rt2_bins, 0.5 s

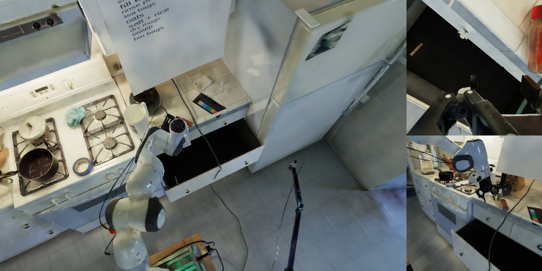R 626 -434 85, 32 -12 -94, 60 -74 30, 56. Camera -61 -250 1436, 42 -20 -89, -43 -90 0

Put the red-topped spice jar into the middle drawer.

0 164 107 127 126 126 131 93
